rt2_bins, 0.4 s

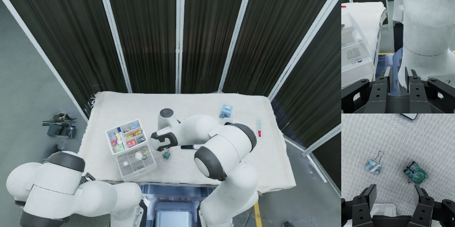R 379 50 114, -3 7 -100, -92 -40 0, 52. L 77 380 189, -7 -89 -46, -100 8 0, 20. Camera -161 -24 1243, 56 3 -83, 3 -100 -2

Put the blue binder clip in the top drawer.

0 149 132 128 120 125 73 100 128 128 128 128 128 128 195
